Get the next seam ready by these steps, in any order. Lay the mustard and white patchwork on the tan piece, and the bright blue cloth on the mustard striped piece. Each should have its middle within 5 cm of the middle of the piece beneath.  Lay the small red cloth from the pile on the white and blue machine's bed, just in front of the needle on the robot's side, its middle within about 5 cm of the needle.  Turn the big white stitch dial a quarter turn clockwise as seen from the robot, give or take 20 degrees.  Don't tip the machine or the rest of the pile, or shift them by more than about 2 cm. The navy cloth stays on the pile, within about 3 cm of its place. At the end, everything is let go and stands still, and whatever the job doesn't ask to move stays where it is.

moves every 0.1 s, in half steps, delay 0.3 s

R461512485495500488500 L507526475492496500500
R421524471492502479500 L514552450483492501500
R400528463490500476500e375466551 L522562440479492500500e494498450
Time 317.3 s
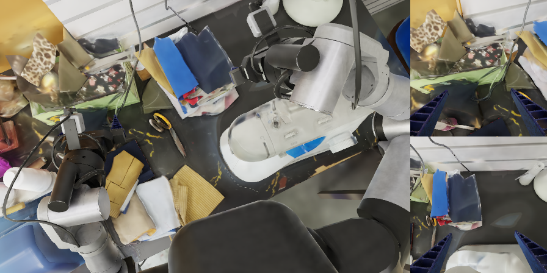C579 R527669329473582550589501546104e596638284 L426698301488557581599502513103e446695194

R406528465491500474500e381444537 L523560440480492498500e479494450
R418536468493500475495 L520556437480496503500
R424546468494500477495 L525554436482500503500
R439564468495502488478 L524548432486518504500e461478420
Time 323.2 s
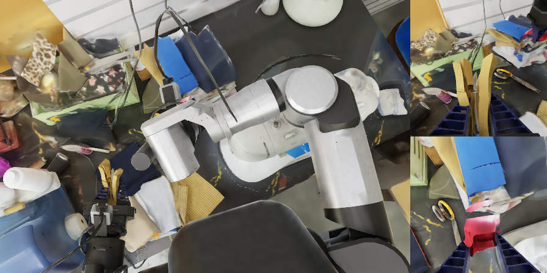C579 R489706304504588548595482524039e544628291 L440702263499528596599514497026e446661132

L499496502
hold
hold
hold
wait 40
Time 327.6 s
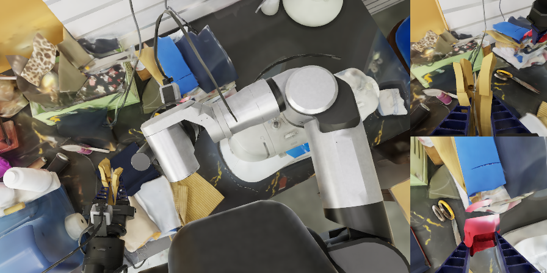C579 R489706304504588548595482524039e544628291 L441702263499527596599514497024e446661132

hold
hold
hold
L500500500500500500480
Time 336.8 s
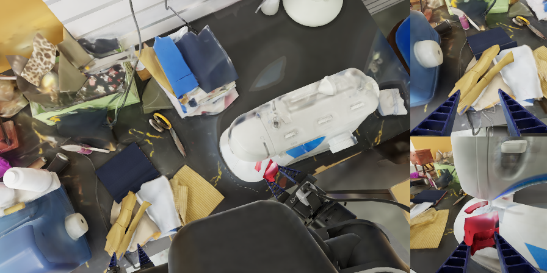C579 R542712267429529564567500574038e609642175 L446717215470559575594506533063e481620127

R488512511
R496508505500500500538
R499504502500500500538
R502502499500500500531
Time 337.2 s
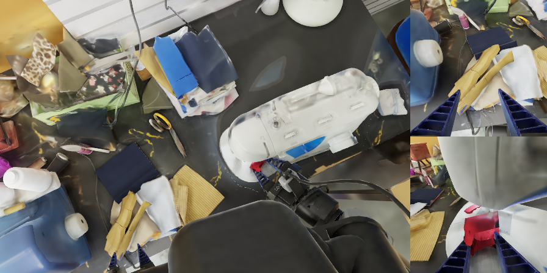C579 R534718275429532563567500575038e614652185 L446717215470559575594506533063e481619127

R502502501500500500511
hold
hold
hold
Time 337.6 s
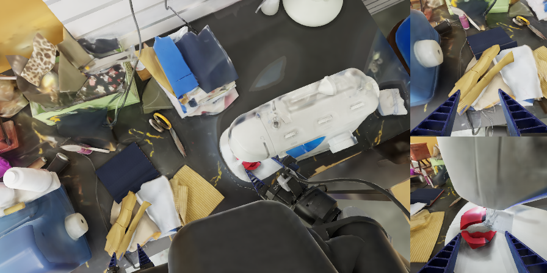C579 R533718275429532563566501575074e614653186 L446717215470559575594506533063e481619127

hold
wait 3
L510524486493498494472
L520550474486498490472
L523562471483498487460
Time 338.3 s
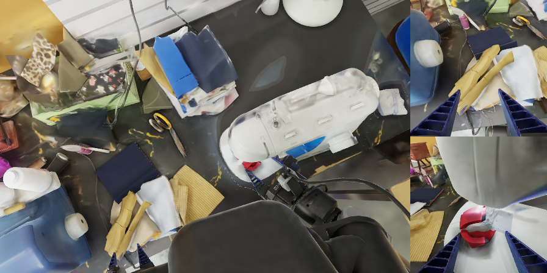C579 R534718275429532563567501575074e614653186 L446717215470559575594506533063e481619127

L520560473483498487471
L514556479484498489475
L511552484484500491487
L507548491485500494500
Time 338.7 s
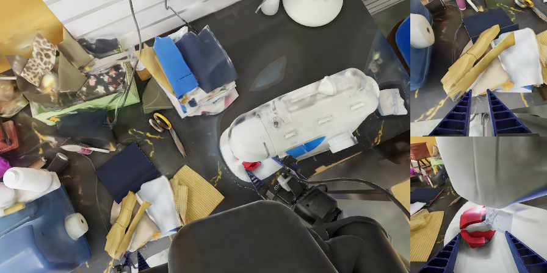C579 R534718275429532563567501575074e614653186 L450727210474568568594502534019e482623127

L501546496487500494500
L500534500492500498500
L499522502
L500512500
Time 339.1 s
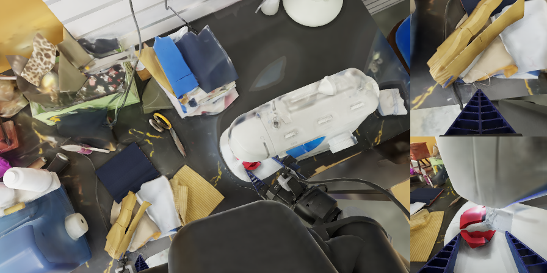C579 R534718275429532563567501575074e614653186 L452737206478577560594500535000e484629128

L500504500
hold
hold
hold
